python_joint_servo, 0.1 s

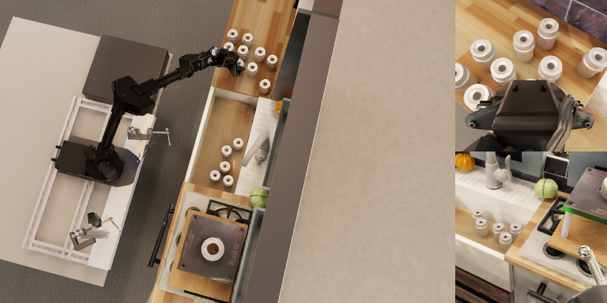R joints 57 38 -7 -26 25 40, 298 409 47, 50 39 -77, 61 -79 0, 34. Camera 399 -114 1241, -5 20 -98, 97 24 0
arm.servo_j([0.993, 0.658, -0.128, -0.457, 0.429, 0.706])
arm.gripper.move(0.034)

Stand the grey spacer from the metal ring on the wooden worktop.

arm.servo_j([0.994, 0.654, -0.130, -0.456, 0.429, 0.703])
arm.gripper.move(0.000)
